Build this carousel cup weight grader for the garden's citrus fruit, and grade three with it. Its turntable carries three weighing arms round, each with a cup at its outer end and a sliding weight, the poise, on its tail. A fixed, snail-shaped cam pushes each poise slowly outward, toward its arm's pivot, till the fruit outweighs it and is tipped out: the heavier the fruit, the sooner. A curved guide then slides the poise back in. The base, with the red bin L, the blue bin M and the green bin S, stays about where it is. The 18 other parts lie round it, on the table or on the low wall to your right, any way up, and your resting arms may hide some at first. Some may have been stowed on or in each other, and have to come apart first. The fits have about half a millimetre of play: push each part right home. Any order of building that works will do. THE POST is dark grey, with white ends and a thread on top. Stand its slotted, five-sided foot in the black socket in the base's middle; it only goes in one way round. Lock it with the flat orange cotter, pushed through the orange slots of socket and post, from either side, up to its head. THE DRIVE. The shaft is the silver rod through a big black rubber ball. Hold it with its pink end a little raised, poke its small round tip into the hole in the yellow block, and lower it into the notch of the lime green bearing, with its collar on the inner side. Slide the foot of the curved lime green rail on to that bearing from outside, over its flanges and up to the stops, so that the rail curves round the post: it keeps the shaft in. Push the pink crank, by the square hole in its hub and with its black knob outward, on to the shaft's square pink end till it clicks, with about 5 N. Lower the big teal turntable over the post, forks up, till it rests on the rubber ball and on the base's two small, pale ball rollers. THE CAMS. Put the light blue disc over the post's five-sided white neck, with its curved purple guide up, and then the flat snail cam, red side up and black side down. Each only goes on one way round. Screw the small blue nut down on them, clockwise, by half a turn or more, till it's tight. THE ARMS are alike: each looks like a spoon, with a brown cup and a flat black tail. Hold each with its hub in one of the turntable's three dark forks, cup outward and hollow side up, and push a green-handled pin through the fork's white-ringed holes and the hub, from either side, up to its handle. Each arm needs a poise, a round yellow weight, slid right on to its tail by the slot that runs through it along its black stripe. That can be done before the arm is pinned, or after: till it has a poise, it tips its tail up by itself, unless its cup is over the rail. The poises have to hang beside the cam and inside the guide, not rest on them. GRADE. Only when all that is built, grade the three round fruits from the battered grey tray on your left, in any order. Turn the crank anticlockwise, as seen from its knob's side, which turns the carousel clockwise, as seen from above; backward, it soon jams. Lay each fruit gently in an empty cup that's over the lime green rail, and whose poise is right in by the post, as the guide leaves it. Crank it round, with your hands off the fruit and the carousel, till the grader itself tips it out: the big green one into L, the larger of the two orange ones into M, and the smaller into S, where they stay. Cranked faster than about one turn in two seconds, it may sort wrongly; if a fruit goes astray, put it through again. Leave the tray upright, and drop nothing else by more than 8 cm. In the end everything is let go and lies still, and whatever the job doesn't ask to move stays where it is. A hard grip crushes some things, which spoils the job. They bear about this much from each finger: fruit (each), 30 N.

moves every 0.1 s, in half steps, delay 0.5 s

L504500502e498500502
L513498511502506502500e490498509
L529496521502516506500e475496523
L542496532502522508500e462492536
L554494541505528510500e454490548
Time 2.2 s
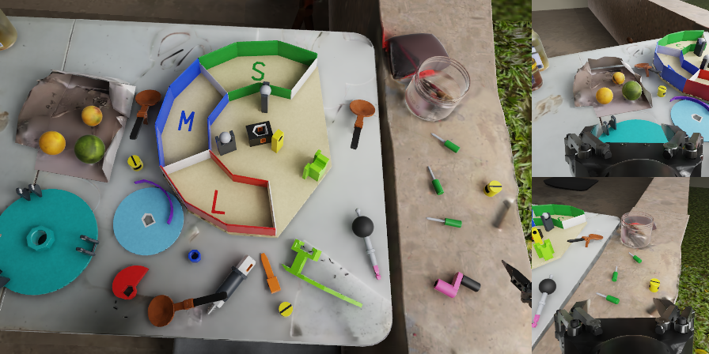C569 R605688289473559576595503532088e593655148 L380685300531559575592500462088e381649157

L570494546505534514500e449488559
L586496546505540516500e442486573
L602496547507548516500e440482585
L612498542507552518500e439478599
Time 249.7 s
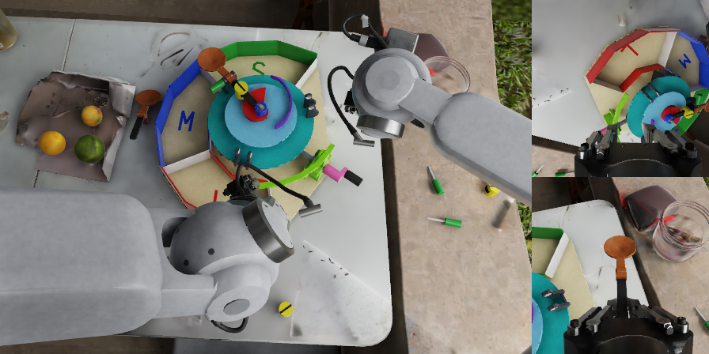C569 R546691357512590542596501471014e609617270 L498668307510585552443463573034e411561258

R525438559540486498490e522482457
R521432551542482496490e522484453
R510426541542476494490e523486451
R495428526540472492490e523490449
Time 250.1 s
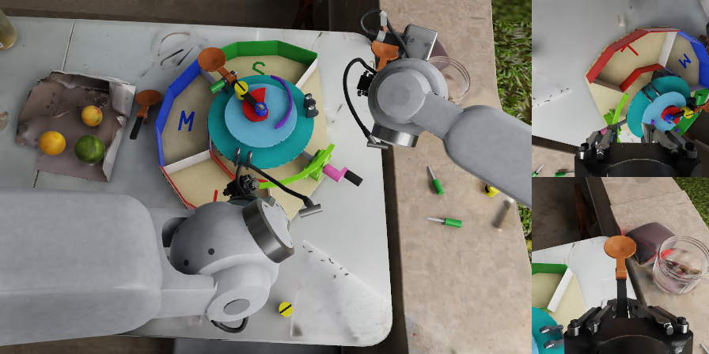C569 R551686367511581557596506472014e611615266 L498668307510585552443463573034e411561258

R481428511540466492490e521492449
R464436494539460490490e521496447
R455446476535458488490e521500447
R440460455531454486490e519504449
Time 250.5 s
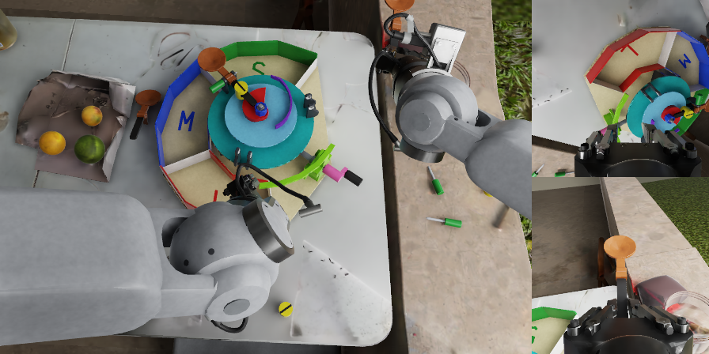C569 R556671381504557582599511488014e616611257 L498668307510585552443463573034e411561258

R431474436527452483490e519508449
R424492422523450483490e517510451
R422504410519450483490e514512455
R427518400515450483490e512514457
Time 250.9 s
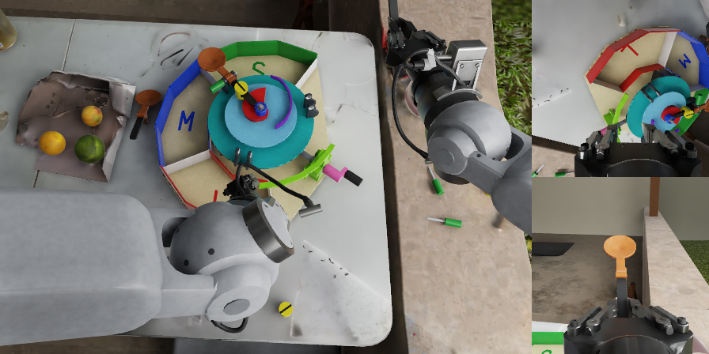C569 R551657383483531594598503517014e621610246 L498668307510585552443463573034e411561258

R429526392513452483490e512516461
R437536393511456485490e510518464
R443538395509458486490e508518470
R453538401505462486490e507516474
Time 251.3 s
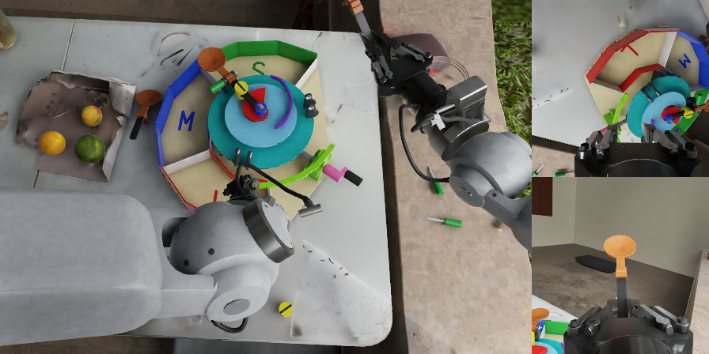C569 R536653369452517586585484551014e624611236 L498668307510585552443463573034e411561258

R462534414505468486490e505514478
R471528430505476490490e505512482
R481522449502482494490e503510488
R488510469502490496490e502506492
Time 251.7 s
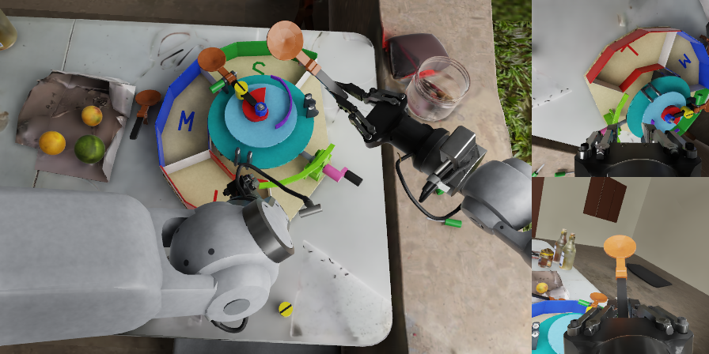C569 R523658350430518569563470572014e626614229 L498668307510585552443463573034e411561258

R495500488e500502496
R496496494
hold
hold
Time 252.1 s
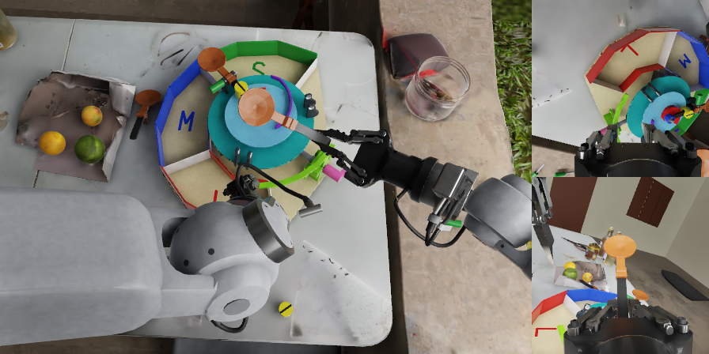C569 R515667331417524550539462584014e627617225 L498668307510585552443463573034e411561258

hold
hold
hold
R496502498500494496490e497488510
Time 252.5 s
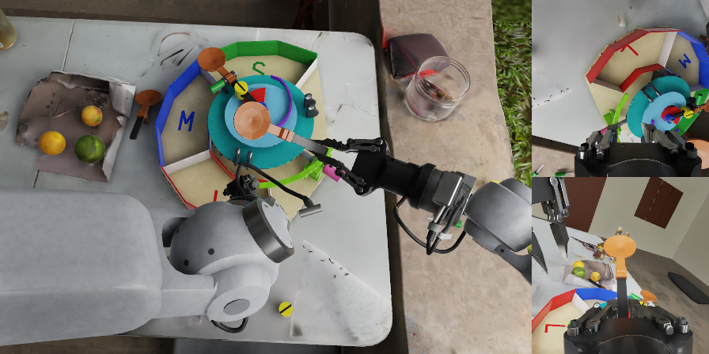C569 R515668328416525548536461585014e628617224 L498668307510585552443463573034e411561258

R488506491503482484490e488462529
R481514487506468466490e477432551
R473520479508456452490e462412570
R469522474509448446490e446402583
R469524472509444442490e431404591
R473522475507446444490e421416588
R475518477504452452490e422432578
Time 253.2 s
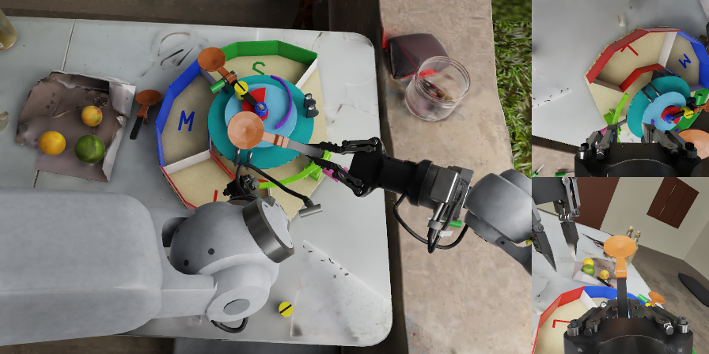C569 R512669326414532539524457587014e625612228 L498668307510585552443463573034e411561258

R481512485504462462490e433452561
R486506493503476478490e458472538
R494500500502492492490e483490515
hold
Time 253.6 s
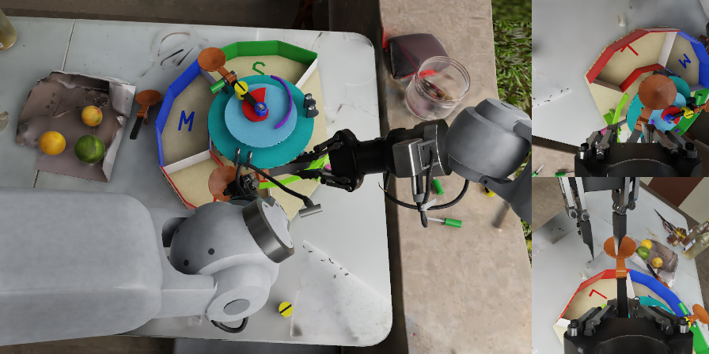C569 R506675319424564509471454584014e614594244 L498668307510585552443463573034e411561258

hold
hold
hold
L502514508500500500493
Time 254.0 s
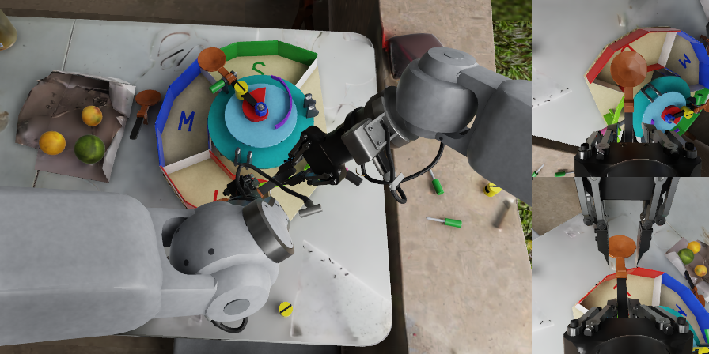C569 R503677315440580495443462573014e603584255 L498668307510585552443463573034e411561258

L503528516500500500493
L499526510
L500522508
L501522512e518498509
L499526512500498500500e520498509
L498514508
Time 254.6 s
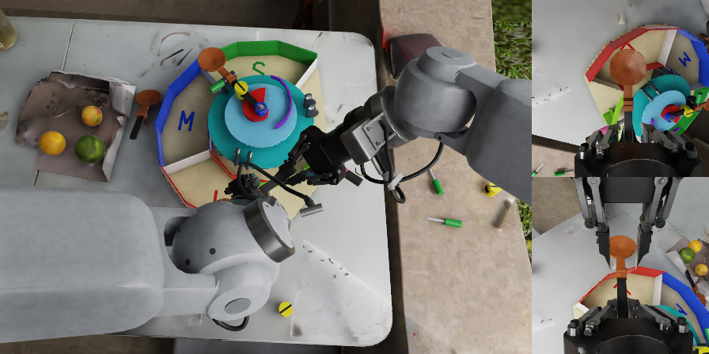C569 R503677315440580495443462573014e603584255 L499669308511585552443462573030e412561259

L498512504
L498512506
L498514506
L500512506
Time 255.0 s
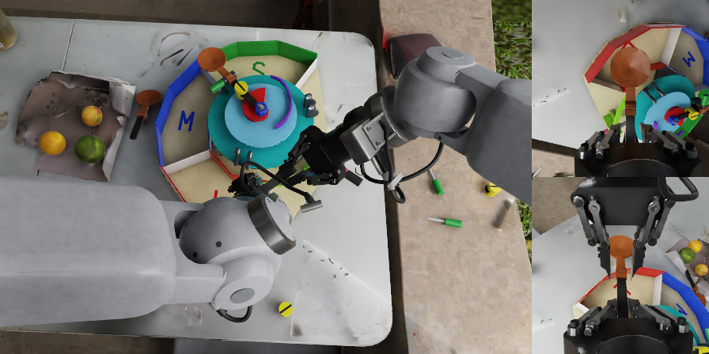C569 R503677315440580495443462573014e603584255 L499673310511585552443463573027e414562262

L500512506
L500512506
L498510506
L498506504
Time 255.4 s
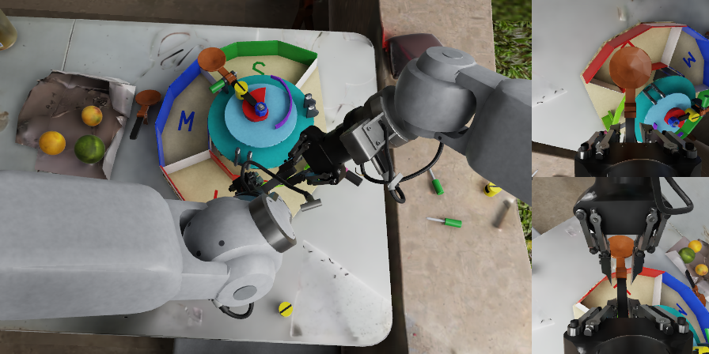C569 R503677315440580495443462573014e603584255 L499676312511584552442462573027e416562264

L498504502
hold
hold
L500502500500500500473
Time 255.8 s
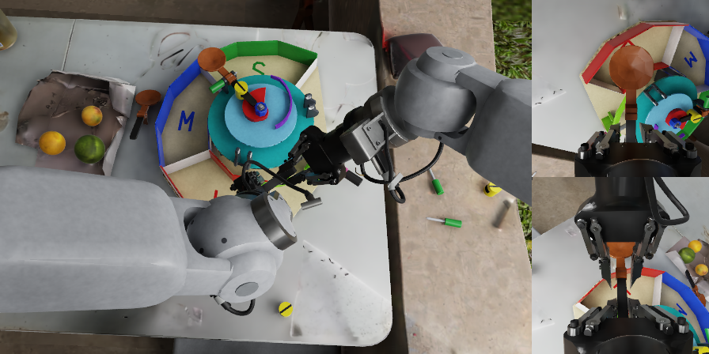C569 R503677315440580495443462573014e603584255 L499678313511584552442462573027e417563265

L500502500500500500473
L500502500500500502484
L498502500500500502487
L498500500500500500487
L498500500500500500487
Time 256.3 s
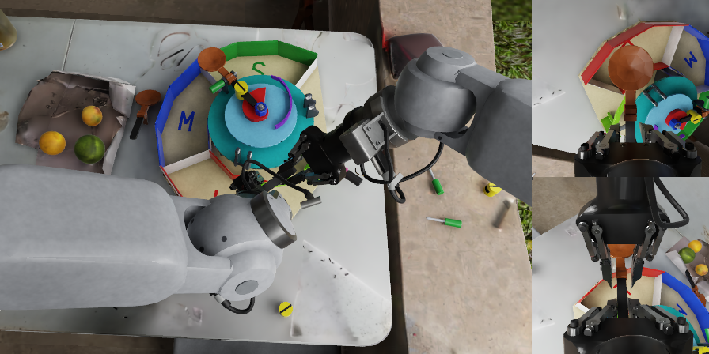C569 R503677315440580495443462573014e603584255 L499678313510584552442462572022e417563266

hold
hold
hold
hold
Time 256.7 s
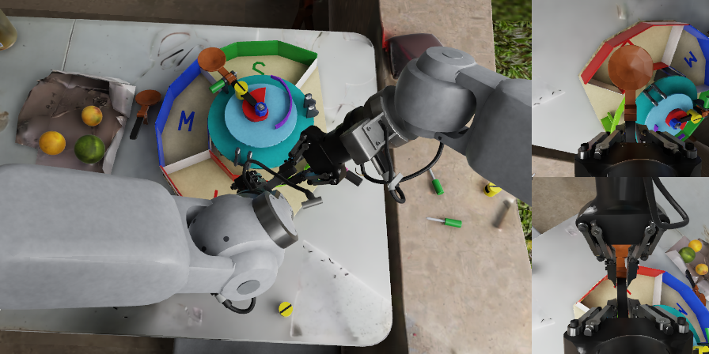C569 R503677315440580495443462573014e603584255 L499678313510584553443462572014e417563266

R498500500500500500514
R498500500500500500508
R500500500500500500506
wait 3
R520476503
R540450504
R530460510
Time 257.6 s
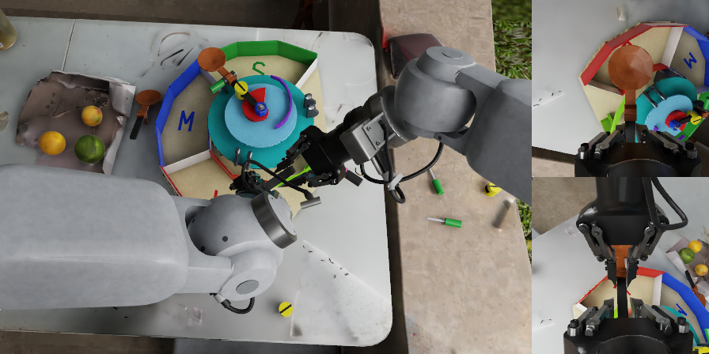C569 R503677315440580495443462573022e603584255 L499679313510585552443462572014e417563266

R510488506
hold
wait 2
R517506511496506504500e508510498
R562518535485520511500e526532495
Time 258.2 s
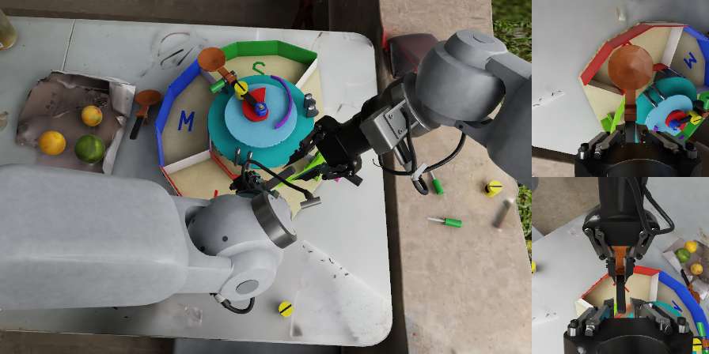C569 R507670316440580495443462572022e605584251 L499679313510585552443462572014e417563266

R627542564473538519500e549562488
R690576576463554526500e563588479
R741616556459564528500e568604463
R776650512457566524500e565608449
R776666460459564520500e553602439
R748660422465558512500e541586436
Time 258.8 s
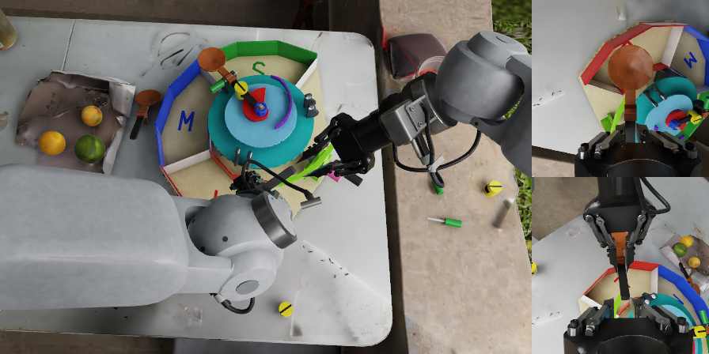C569 R516673319435576495452464580022e609589250 L499679313510585552443462572014e417563266

R695632406474544507500e527564443
R618580432484526503500e514538465
R549532472494512500500e505514486
R512502499
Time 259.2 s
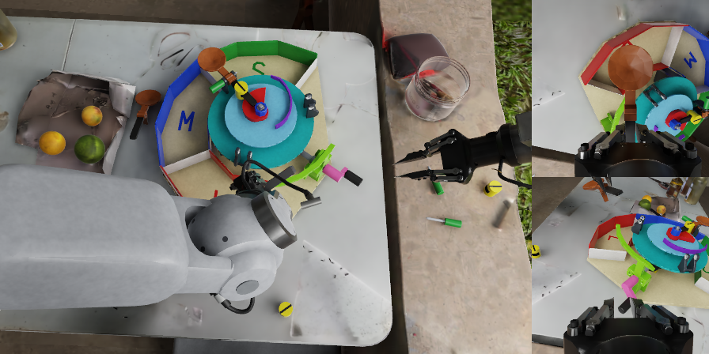C569 R557693326422562503490483598022e621607243 L499679313510585552443462572014e417563266

R502496504
hold
hold
hold
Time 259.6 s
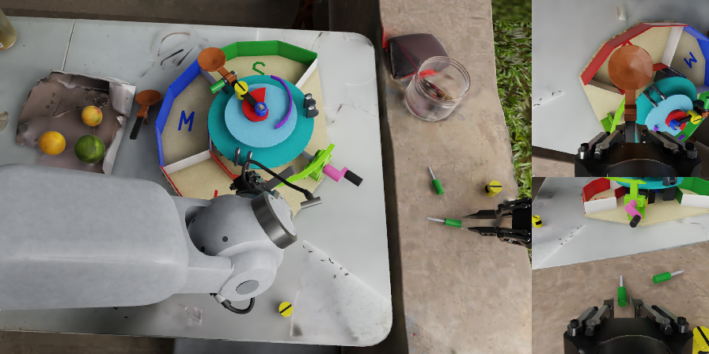C569 R597720309421559516523504597022e627621232 L499679313510585552443462572014e417563266

R496504502502500500505
R492506502504498500505
R490508499
R490506501502498500500e505514486
R492504502504500500500e505516480
R492504502
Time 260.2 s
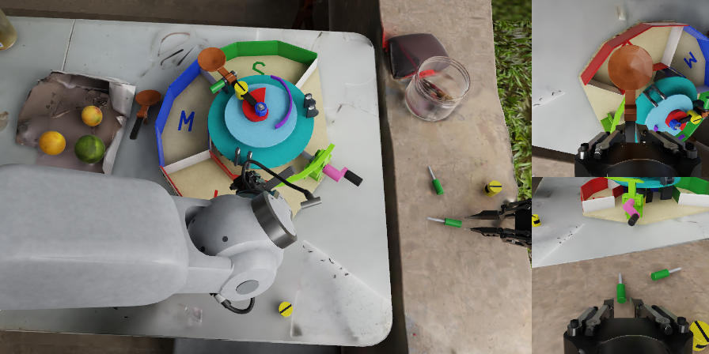C569 R597719310421559518524503597022e627621232 L499679313510585552443462572014e417563266

R492506500
R492506500
R492506500
R492506502
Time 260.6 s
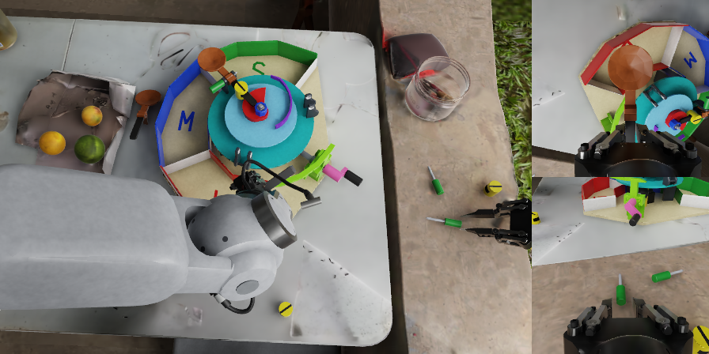C569 R596721310421558518523501597026e627622231 L499679313510585552443462572014e417563266

R492508502e502512494
R490506499e503514490
R492504500
R494504502
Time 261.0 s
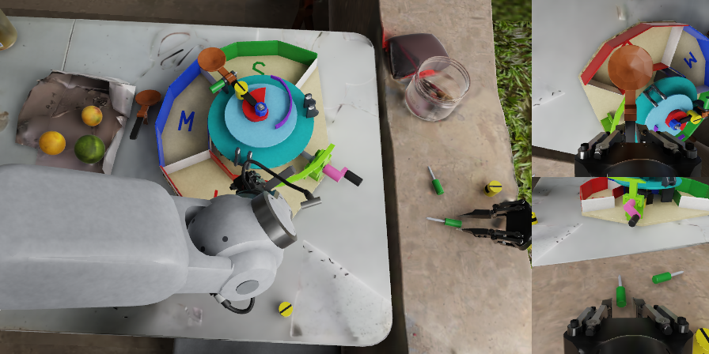C569 R594722310421558519524500597026e628623230 L499679313510585552443462572014e417563266

R498504502
R498500502
hold
hold
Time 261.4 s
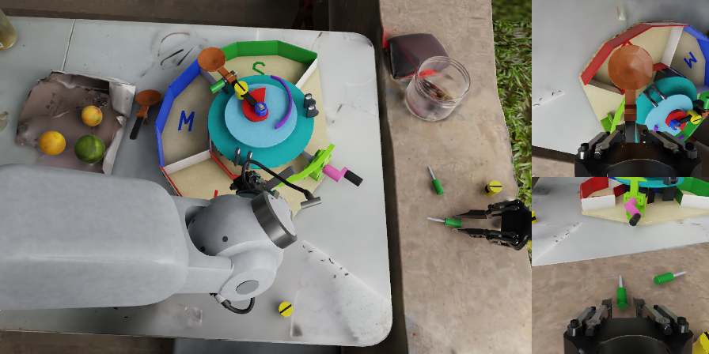C569 R593723311421558519523500597026e628624230 L499679313510585552443462572014e417563266

R500500502500500500474
R500500500500500500474
R500500500500500498484
R500500500500500498488
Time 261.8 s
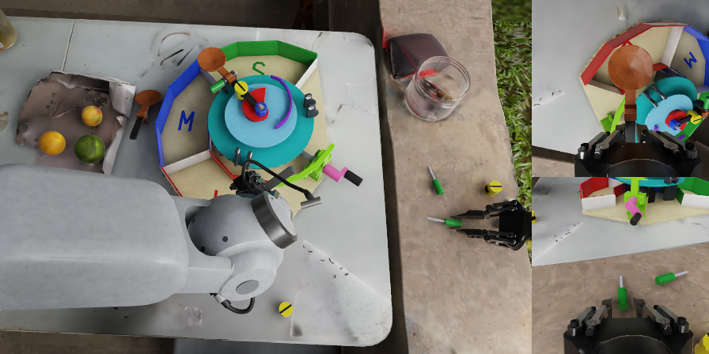C569 R592723311421558519523500597026e628624230 L499679313510585552443462572014e417563266

R500500498500500500488
R500500498500500500488
hold
hold
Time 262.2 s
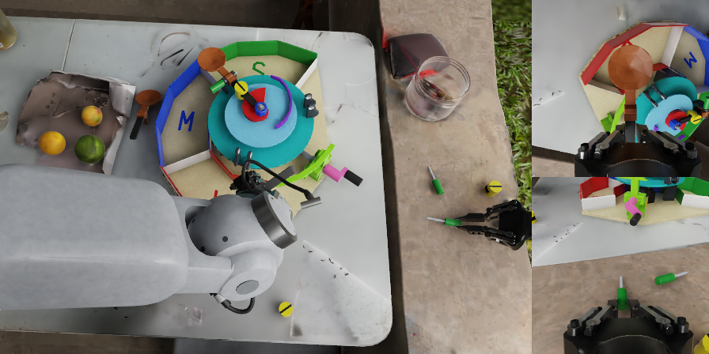C569 R592723311421558519523500597013e628624230 L499679313510585552443462572014e417563266

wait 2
R500468500
R500434500
R498414508
R496412508
R496410508
R495410510
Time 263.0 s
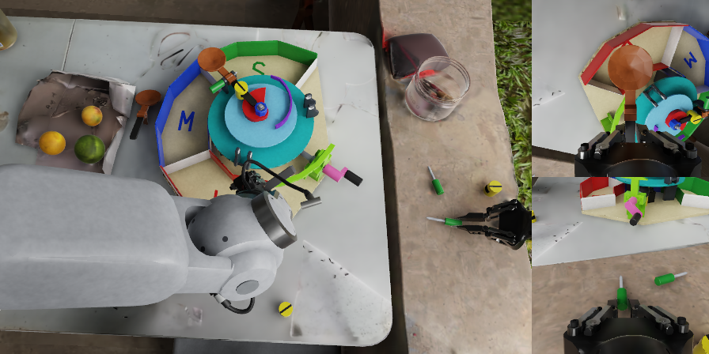C569 R592722310421559518523500597013e628625228 L499679313510585552443462572014e417563266

R496444508
R498480506
hold
hold
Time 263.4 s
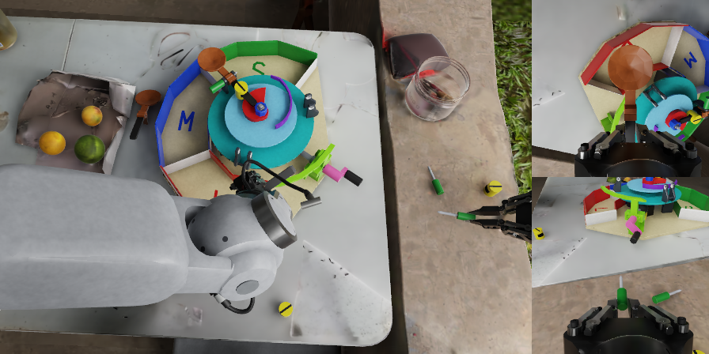C569 R593707310421559518523501597013e629632216 L499679313510585552443462572014e417563266

hold
hold
L505498512500496492490e487512511
L516494543501484472490e454542536
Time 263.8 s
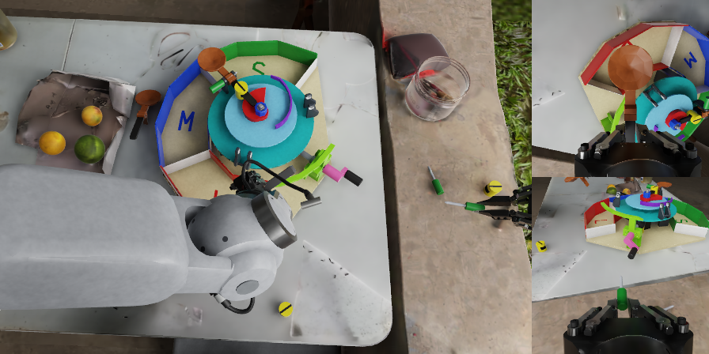C569 R592698311421558519523500597013e629638211 L499679313510585552443462572014e416564267

L514494583502468452490e419580560
L488502610503452442490e397612565
L452518614501442444490e395624553
L431532595498446456490e410612532
L443532559497464474490e441576513
L475518521497486490490e476532505
L498506502
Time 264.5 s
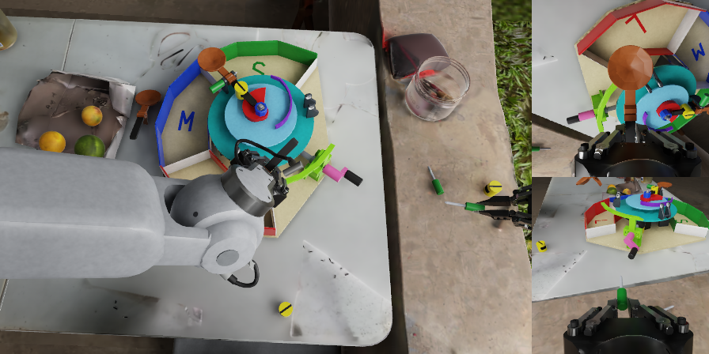C569 R592698311421558519523500597013e629637211 L501676326522578558424476560014e406574273

hold
hold
hold
hold
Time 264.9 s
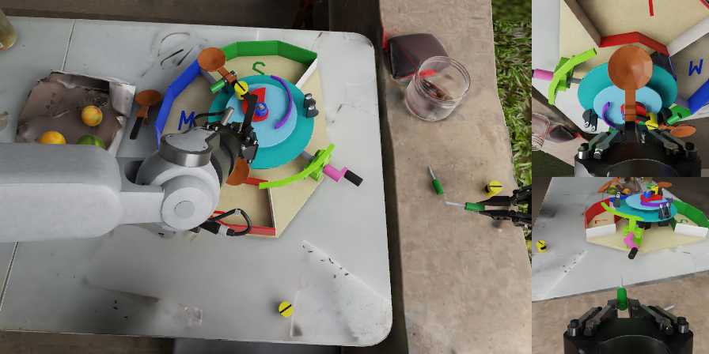C569 R592698311421558519523500597013e629637211 L491680343522572565405499532014e391593279

L502514498e502506506
L502542498e507518516
L500552496e507522520
L496538492e503512510
L498512496
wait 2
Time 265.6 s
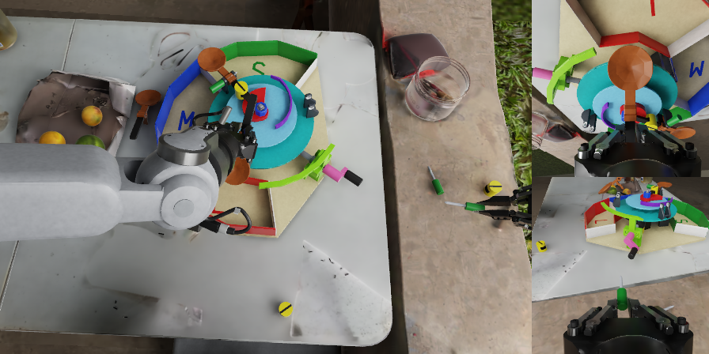C569 R592698311421558519523500597013e629637211 L491682344523572566405501532014e390594280

hold
L500504498
L500508498
L500506498
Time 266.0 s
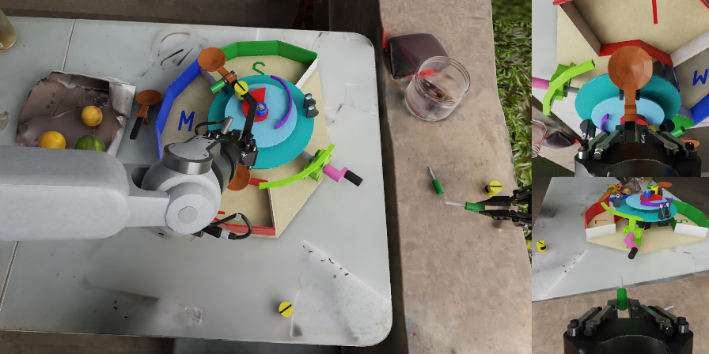C569 R592698311421558519523500597013e629637211 L491687343522572565405501532014e391597282

L498504498
L500506498
L500510500
L498512500
L498512498
L500512500
L500512498
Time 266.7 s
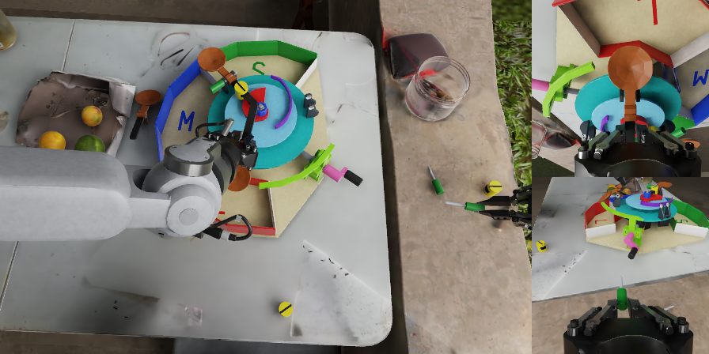C569 R592698311421558519523500597013e629637211 L491688343522572565405500532014e392597283

L500512498
L498512500
L498512500
L500510500
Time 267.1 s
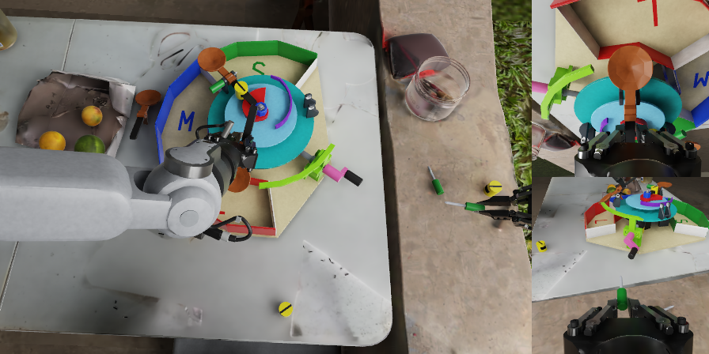C569 R592698311421558519523500597013e629637211 L491690343522572565405500532014e392597283

L500512500
L500508500
L498506500
hold
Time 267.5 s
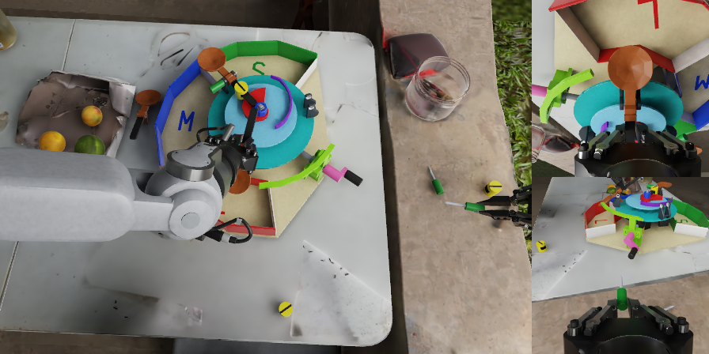C569 R592698311421558519523500597013e629637211 L491692343522572565405500532014e392598284

hold
hold
R490492509e500492504
R460474534504500502490e501470520
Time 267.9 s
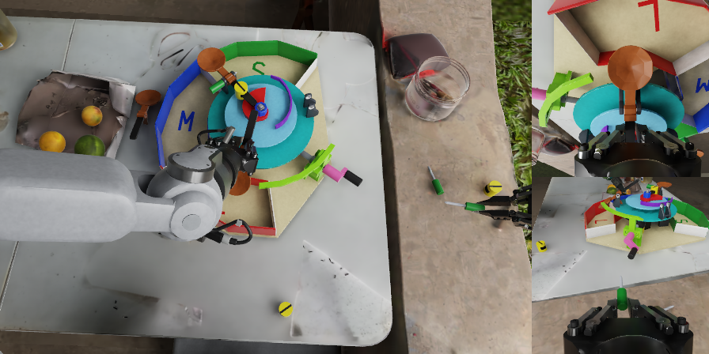C569 R592698311421558519523500597014e629637211 L491693343522572565405500532014e393599285

R417450562506500506490e500444542
R370444576501500510490e497424566
R330450580497500514490e487414589
R296470566491498516490e477416607
R277498545481500517490e464428620
R275526517473502515490e454444624
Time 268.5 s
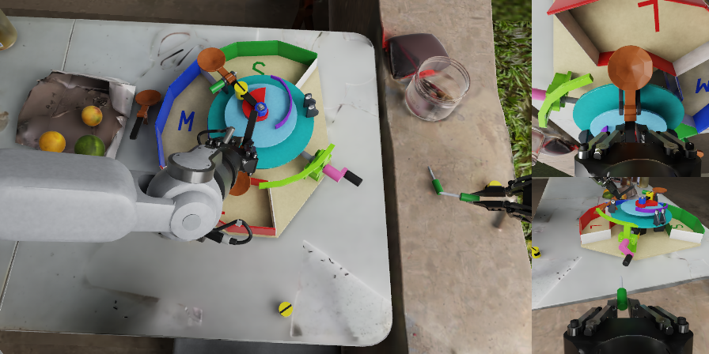C569 R587694316420557521524498597014e629633215 L491693343522572565405500532014e393599285

R292548487469502510490e448462618
R321556467468502508490e447478603
R366554461472502505490e456490580
R420538468482500501490e472498549
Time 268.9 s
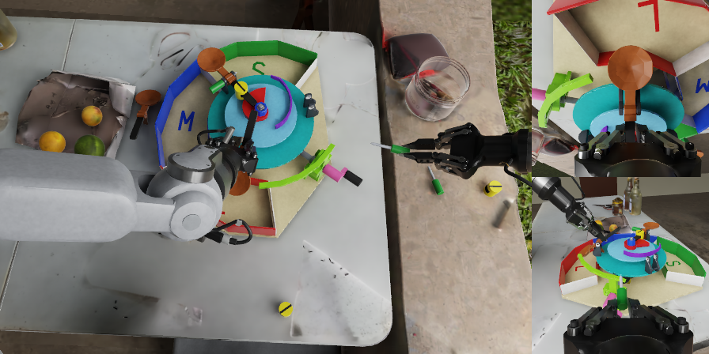C569 R551684334415548522527504596014e626617234 L491694343522572565405500532014e393599285

R469514482494498500490e489500517
R494500496
hold
hold
